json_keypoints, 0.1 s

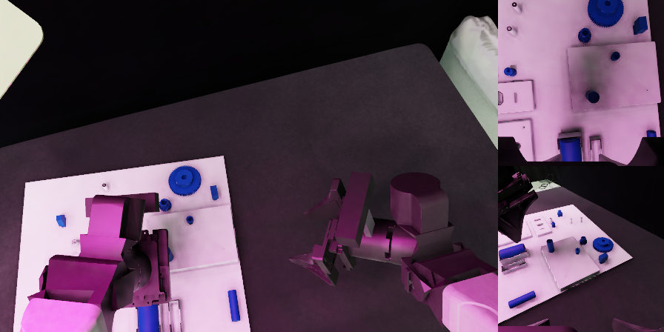R 335 -159 108, 56 72 -42, 79 -61 0, 73. L 336 94 88, 33 -13 -94, -25 -97 5, 43. Camera 158 -2 769, 44 -15 -89, -32 -95 1
{"right": {"points": [268.2, -245.0, 157.8, 298.0, -130.2, 107.7, 371.9, -187.2, 108.1]}, "left": {"points": [296.3, 109.8, 200.3, 327.9, 63.4, 89.7, 343.4, 124.3, 86.4]}}

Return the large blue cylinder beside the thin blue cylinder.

{"right": {"points": [268.0, -245.0, 157.9, 297.7, -130.0, 107.8, 372.1, -187.5, 108.1]}, "left": {"points": [288.6, 118.6, 211.1, 312.8, 77.7, 96.6, 323.8, 139.7, 94.1]}}
